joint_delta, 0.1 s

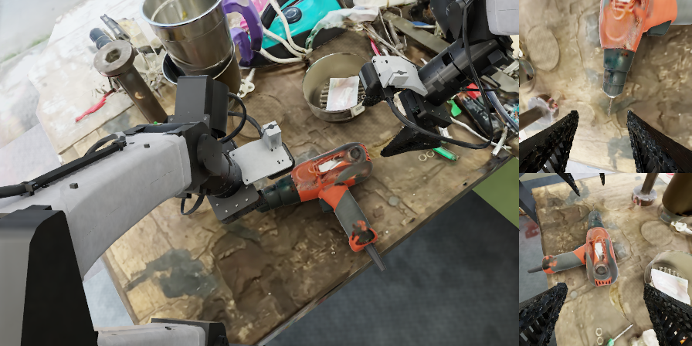R joints 17 128 90 -50 -47 -88, 365 13 122, -19 71 -68, 97 26 1, 94. L joints -1 80 37 -29 0 59, 266 224 110, 30 -1 -95, -83 -49 -25, 61. Camera -9 41 677, 46 24 -86, 10 -97 -22

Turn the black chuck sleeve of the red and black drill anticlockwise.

R523592608397459400500 L483537476558490544499
